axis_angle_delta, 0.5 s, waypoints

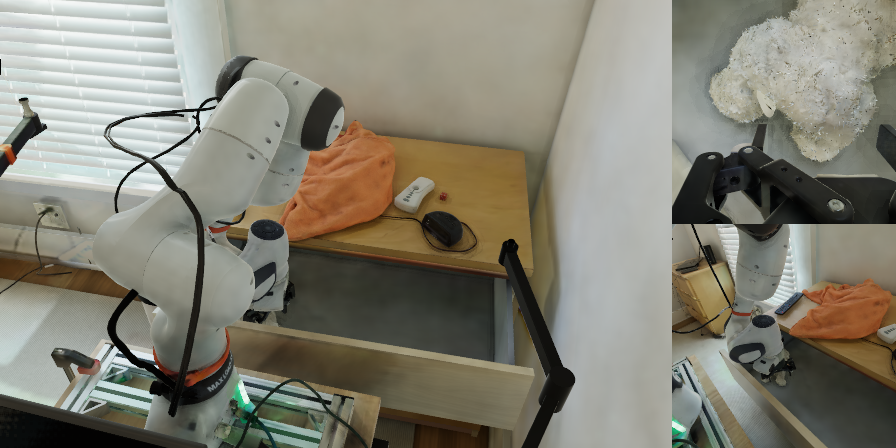R 348 22 -202, 8 9 -99, 90 -44 3, 88. Camera -489 -365 905, 73 19 -65, 26 -97 0

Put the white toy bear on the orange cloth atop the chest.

position: 0.0 -0.5 -0.3; rotation: -0.38 -0.02 0.93 2.7
